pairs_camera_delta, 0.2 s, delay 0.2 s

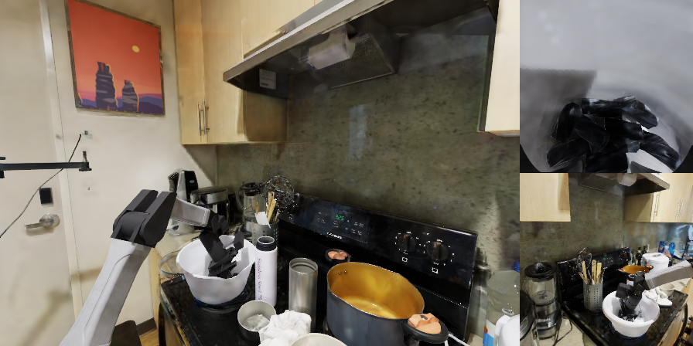R -132 393 743, 49 86 11, 5 10 -99, 53. Camera 517, 0 -99 -12

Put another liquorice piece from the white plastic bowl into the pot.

position x=+4 y=-2 z=+1 rotation rx=+0.4 ry=+0.3 rz=+0.0 grip=-40
